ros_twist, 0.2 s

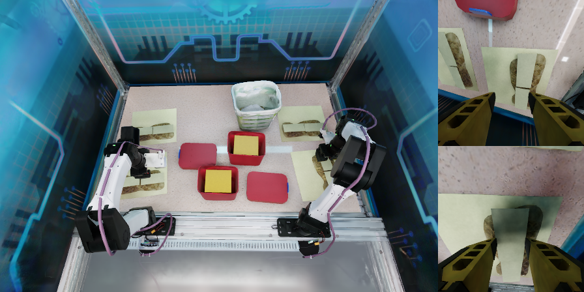R 291 -443 32, -2 1 -100, 14 -99 -2, 44. L 218 325 118, 21 2 -98, -97 -14 -21, 53. Camera -155 -9 975, 48 4 -88, 1 -100 -4

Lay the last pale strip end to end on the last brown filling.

right_twist: {linear: {x: -0.001, y: 0.000, z: -0.002}, angular: {x: 0.00, y: 0.02, z: 0.00}}
right_gripper: {position: 0.054}
left_twist: {linear: {x: 0.000, y: 0.000, z: 0.000}, angular: {x: 0.00, y: 0.00, z: 0.00}}
left_gripper: {position: 0.054}
